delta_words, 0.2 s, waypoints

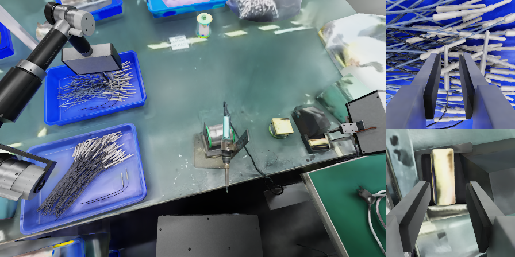R 453 545 203, -17 98 9, -4 -10 99, 25. L -327 582 454, -2 99 14, 99 0 16, 13. Camera 638, 0 92 39, 100 0 0

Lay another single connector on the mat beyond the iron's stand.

R left 1 down 2 near 1 tipaway 0 close 1 L right 7 up 29 near 21 tipnear 2 ccw 1 tipright 1 open 1
